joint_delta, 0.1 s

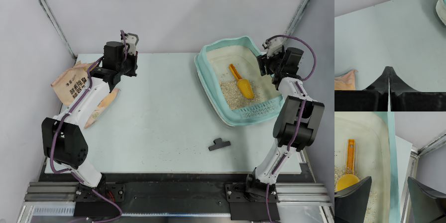R joints -18 109 80 6 -23 -32, 544 -426 179, 92 11 -37, 25 -90 36, 61. L joints -16 96 84 -18 3 2, 469 164 246, 82 -29 -49, -34 -94 0, 0. Camera -174 5 949, 51 3 -86, 1 -100 -3

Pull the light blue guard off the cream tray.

R496498495513501502501 L499498503510494494500
